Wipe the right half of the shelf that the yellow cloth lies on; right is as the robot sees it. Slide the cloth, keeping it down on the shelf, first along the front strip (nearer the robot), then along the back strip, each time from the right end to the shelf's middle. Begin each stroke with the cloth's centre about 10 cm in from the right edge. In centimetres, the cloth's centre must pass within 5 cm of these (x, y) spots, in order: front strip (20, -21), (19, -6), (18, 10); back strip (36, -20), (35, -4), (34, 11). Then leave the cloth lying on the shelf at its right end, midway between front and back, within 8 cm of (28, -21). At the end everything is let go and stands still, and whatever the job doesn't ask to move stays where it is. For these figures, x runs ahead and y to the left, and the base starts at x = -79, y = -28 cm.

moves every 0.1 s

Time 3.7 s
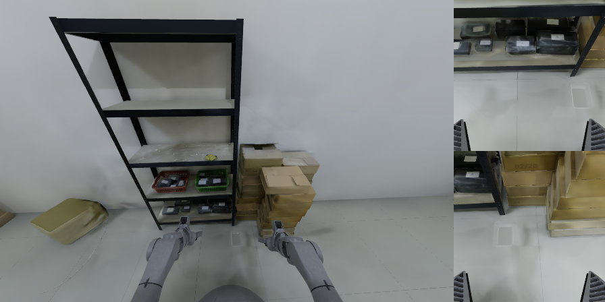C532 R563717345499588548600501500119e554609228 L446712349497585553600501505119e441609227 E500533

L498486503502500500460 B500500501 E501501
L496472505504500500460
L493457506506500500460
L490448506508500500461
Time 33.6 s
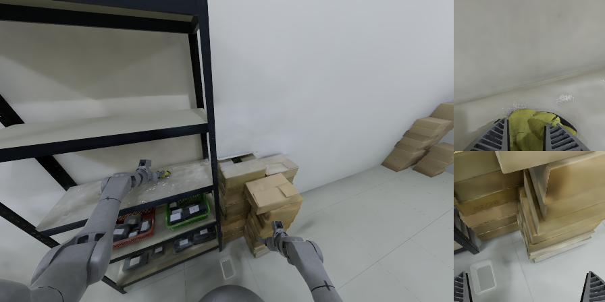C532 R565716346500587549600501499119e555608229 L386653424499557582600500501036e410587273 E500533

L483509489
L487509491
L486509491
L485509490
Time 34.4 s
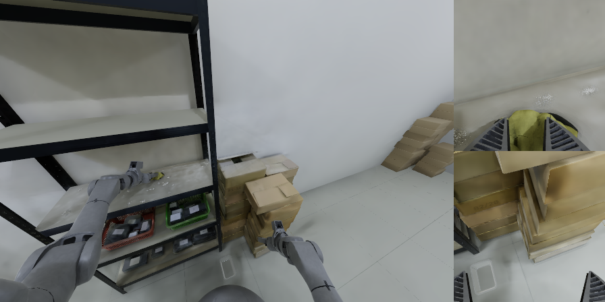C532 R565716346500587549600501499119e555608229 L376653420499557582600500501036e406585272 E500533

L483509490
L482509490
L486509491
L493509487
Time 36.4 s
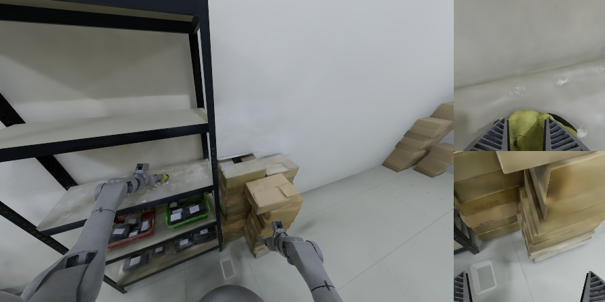C532 R565716346500587548600501499119e555608229 L388653415498557582600500502036e411592264 E500533

L519510498
L518510498
L518510498
L518510498
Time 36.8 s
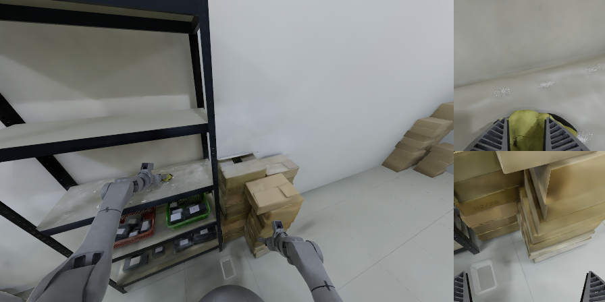C532 R565716346500587548600501499119e555608229 L394653417498557582600500502036e413594264 E500533

L515510497
L515510497
L516510497
L518510498
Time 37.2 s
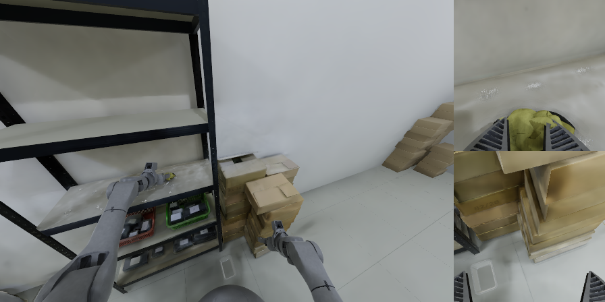C532 R565716346500587548600501499119e555608229 L399653417498557582600500503036e416595265 E500533

L518510498
L519510498
L519510498
L519510498
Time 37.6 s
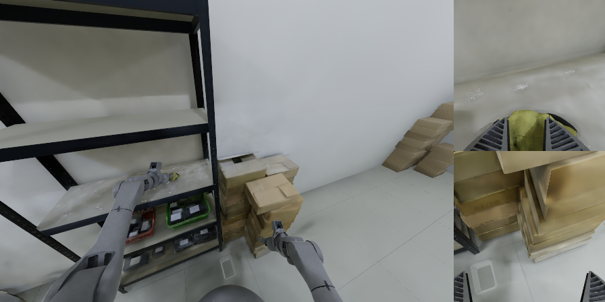C532 R565716346500587548600501499119e555608229 L404653419498557582600501503036e418597265 E500533

L519510498
L516510497
L516510497
L517510497
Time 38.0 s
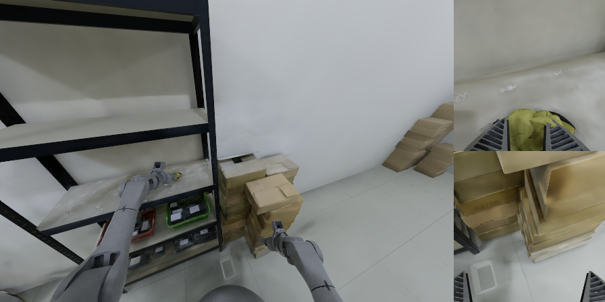C532 R565716346500587548600501499119e555608229 L409653419497557582600501503036e421598266 E500533

L520510498
L520510498
L520509498
L520509498
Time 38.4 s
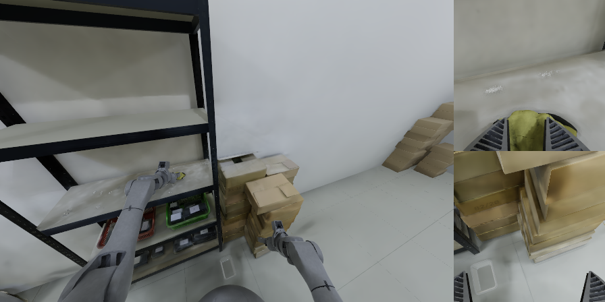C532 R565716346500587548600501499119e555608229 L415653420497557582600501503036e423599267 E500533

L520510498
L520510499
L516509498
L516509497
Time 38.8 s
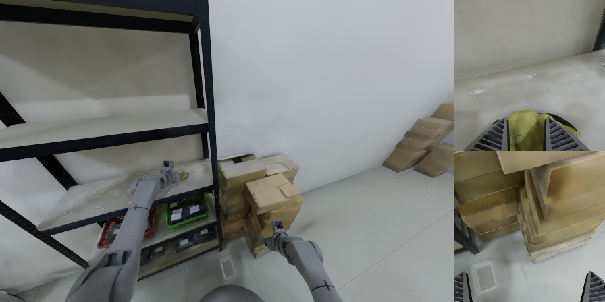C532 R565716346500587548600501499119e555608229 L420653421497557582600501503036e426600268 E500533

L517509498
L520509498
L520509498
L520509498
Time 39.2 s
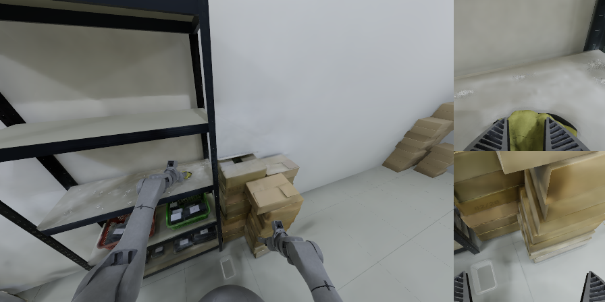C532 R565716346500587548600501499119e555608229 L425653422497557582600501503036e429600269 E500533

L520510499
L520509499
L519509498
L515509497
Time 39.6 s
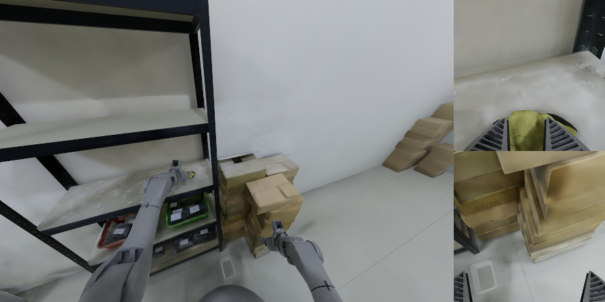C532 R565716346500587548600501499119e555608229 L431653423497557582600500503036e432601270 E500533

L516509497
L518509498
L520509499
L519509499
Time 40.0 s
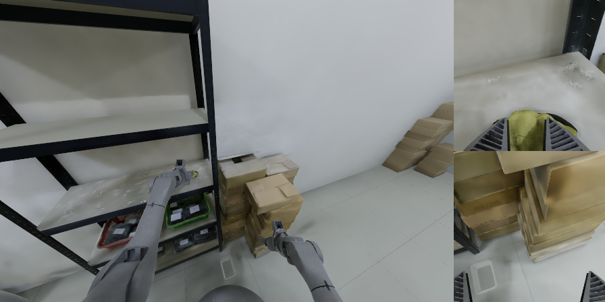C532 R565716346500587548600501499119e555608229 L437653424498557582600500503036e435601271 E500533

L519509498
L519509498
L519510498
L519509499
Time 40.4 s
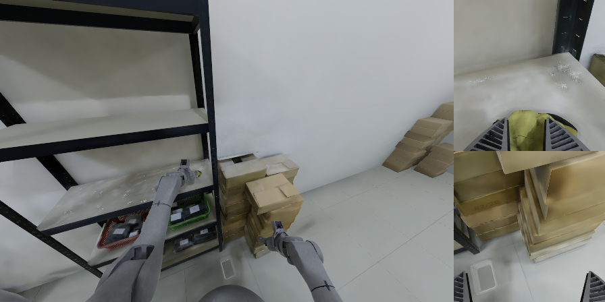C532 R565716346500587548600501499119e555608229 L442653425497557582600500503036e437601272 E500533

L515509498
L510489495
L505469492
L503459479500500500540
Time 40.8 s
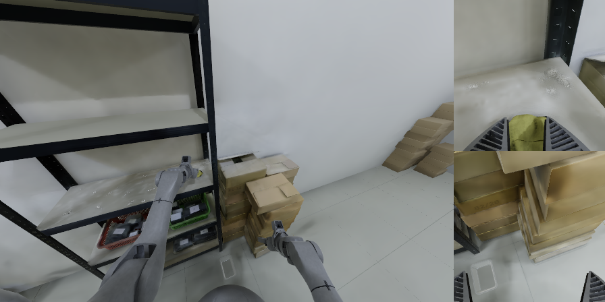C532 R561717347500587548600501499119e552609231 L442646425498558582600500502044e436602273 E500533

L503459467500500500540
L503470454499500500540
L502474451499500500540
L501489467499500499537
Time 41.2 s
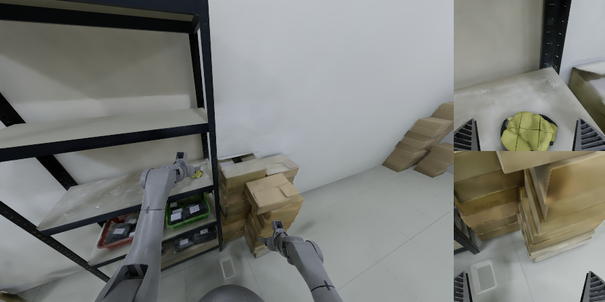C532 R561717347500587548600501499119e552609231 L443631410498557582600500502106e436605265 E500533

L500501486499500499520
L500505496499499500507
L501504498
L501504498
